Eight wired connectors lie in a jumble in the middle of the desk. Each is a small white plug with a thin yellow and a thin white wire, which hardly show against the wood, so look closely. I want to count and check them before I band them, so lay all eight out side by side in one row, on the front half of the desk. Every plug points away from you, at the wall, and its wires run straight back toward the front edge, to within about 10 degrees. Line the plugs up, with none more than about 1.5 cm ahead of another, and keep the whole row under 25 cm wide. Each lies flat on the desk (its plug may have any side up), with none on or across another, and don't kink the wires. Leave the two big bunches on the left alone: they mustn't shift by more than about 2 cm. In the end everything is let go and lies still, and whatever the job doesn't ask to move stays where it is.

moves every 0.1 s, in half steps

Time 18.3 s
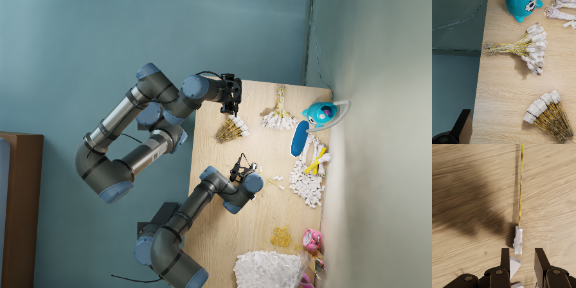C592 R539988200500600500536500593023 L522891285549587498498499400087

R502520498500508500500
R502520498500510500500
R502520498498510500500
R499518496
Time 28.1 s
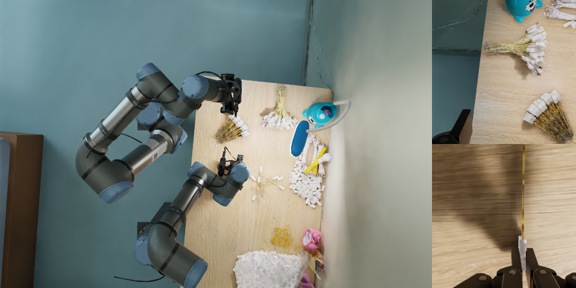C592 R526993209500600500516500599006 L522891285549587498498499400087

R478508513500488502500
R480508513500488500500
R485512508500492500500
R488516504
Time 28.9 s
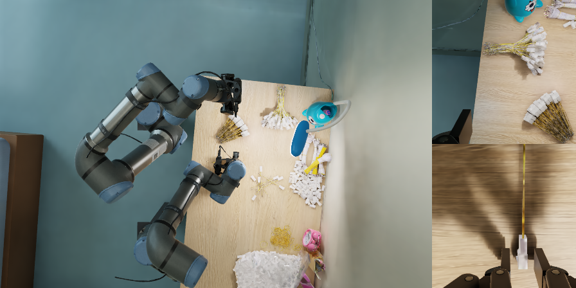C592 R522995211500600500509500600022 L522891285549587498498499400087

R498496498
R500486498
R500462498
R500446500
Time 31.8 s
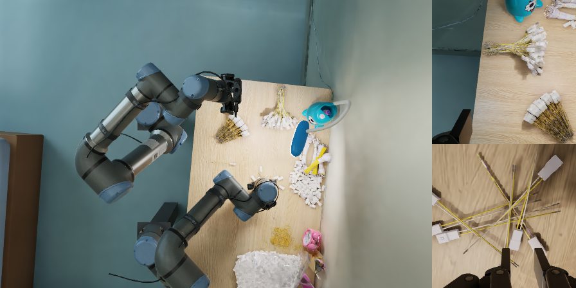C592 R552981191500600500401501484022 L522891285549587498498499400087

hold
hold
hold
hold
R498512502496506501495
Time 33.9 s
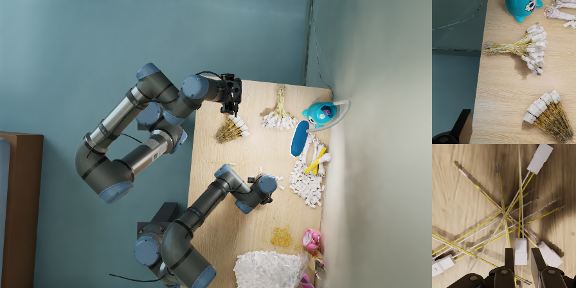C592 R553991192499600492400500508017 L522891285549587498498499400087

R500506500
R498506500
R500506500
R500506500
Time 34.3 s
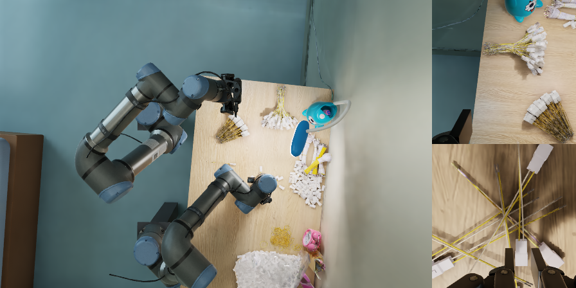C592 R553991193500600492400500508017 L522891285549587498498499400087

R500508500
R500506500
R498506498
R498506498
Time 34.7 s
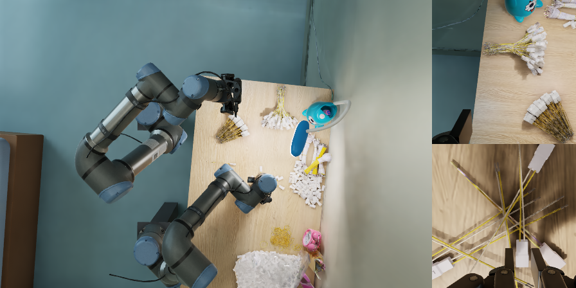C592 R553992193500600492400500508017 L522891285549587498498499400087

R498508498
R500508500
R500506498
hold
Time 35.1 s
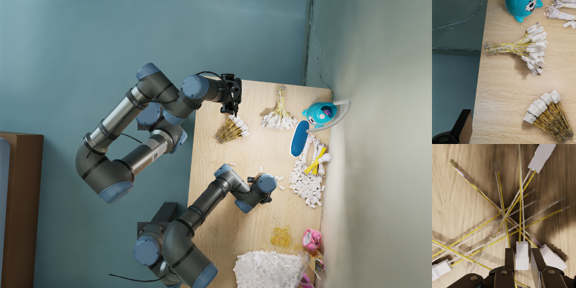C592 R553993193500600492400500508017 L522891285549587498498499400087

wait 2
R498500500
hold
R498506500
R498514500
R500516500
R500514500
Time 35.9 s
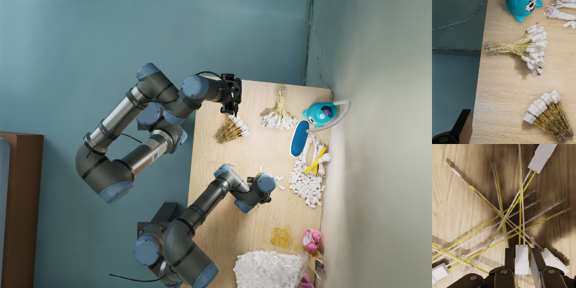C592 R553995192500600492400500508017 L522891285549587498498499400087

R500508500
R500504500
hold
R498502500
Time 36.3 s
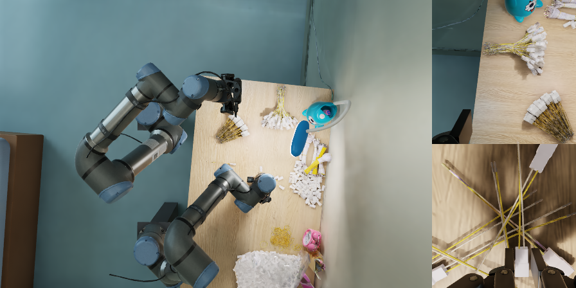C592 R553996192500600492400500508017 L522891285549587498498499400087

hold
hold
hold
hold
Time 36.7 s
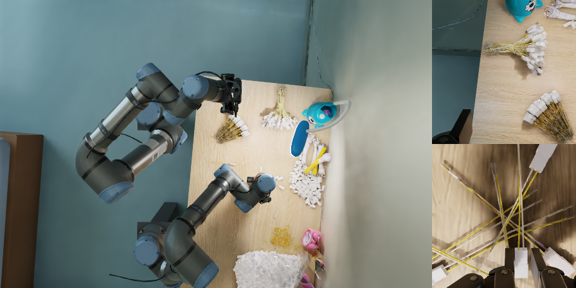C592 R552996192500600492400500508017 L522891285549587498498499400087

hold
hold
hold
R500500500500500500483
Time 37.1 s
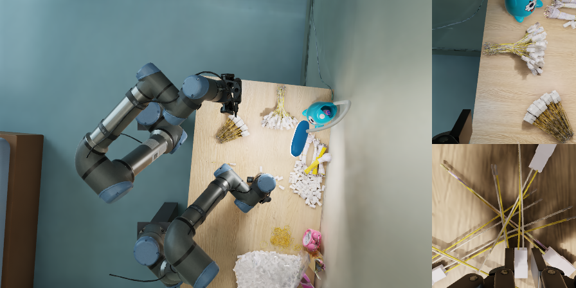C592 R552996192500600492400500508017 L522891285549587498498499400087

R500500500500500500483
R500500500500500500483
R500500500500500500490
R500500500500500500490
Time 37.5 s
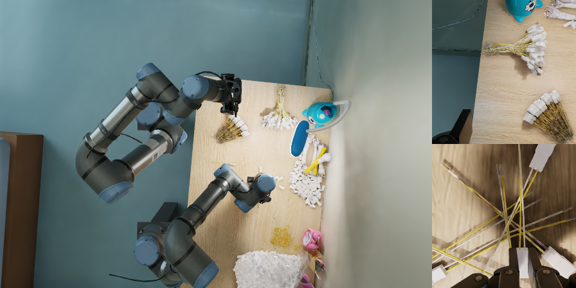C592 R552996192500600492400500508010 L522891285549587498498499400087

R500500500500500500490
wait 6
R500492500
R500484500
R500482500
R505478503504500499490
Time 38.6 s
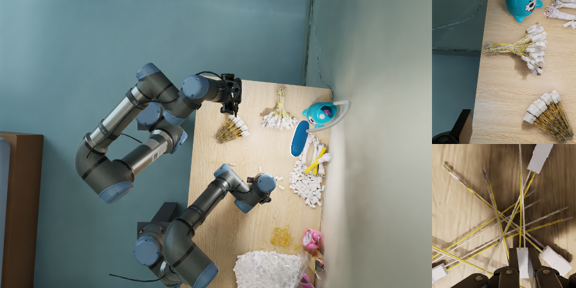C592 R552995192499600492400500508010 L522891285549587498498499400087

R503476504506500499490
R503472504510500499490
R502472502510500499490
R502474500510500499490
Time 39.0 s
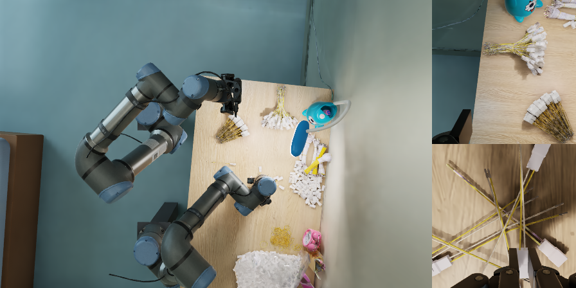C592 R552991193499600496400500508010 L522891285549587498498499400087

R502472502508500499490
R502480502506500499490
R502480500
R502478500
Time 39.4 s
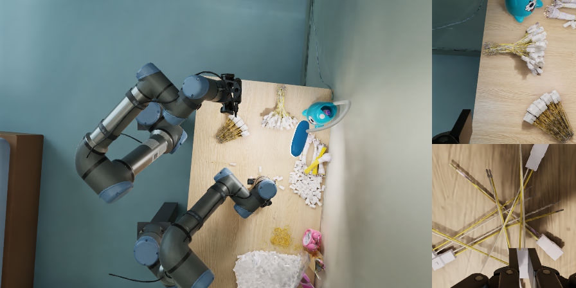C592 R552988192499600499400500508010 L522891285549587498498499400087

R502472500
R504470501
R502472502
R502470502
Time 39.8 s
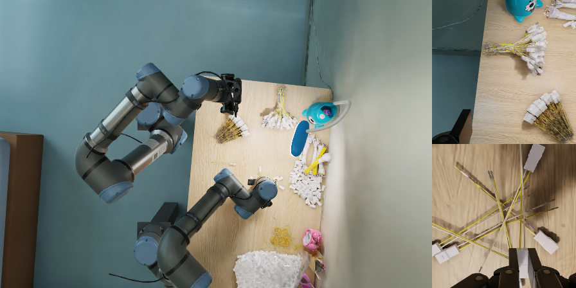C592 R552984192499600499400500508010 L522891285549587498498499400087

R502478502
R502486502
R502494502
R502494502
R502494502
R502494502
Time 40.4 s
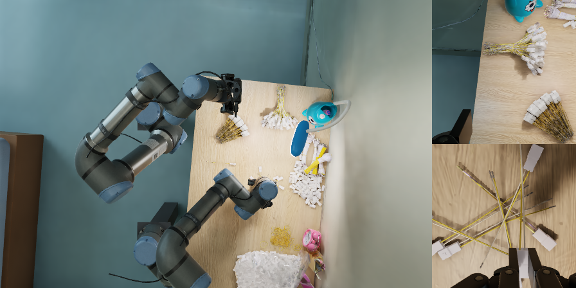C592 R552982192500600499400500508010 L522891285549587498498499400087

R502496502
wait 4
R500500500500502500490
R496500503500506500490
R493500505500512500490
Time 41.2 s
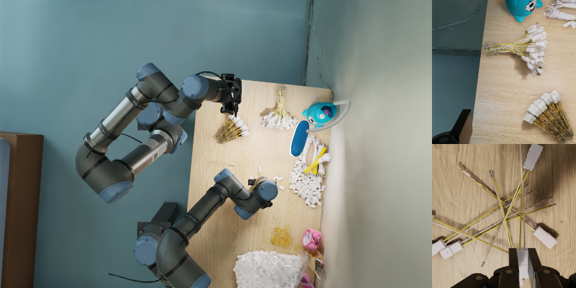C592 R552982193500600500401500510010 L522891285549587498498499400087

R487500508500518500490
R481502509500524500490
R475502512500530500490
R471502512500534500490
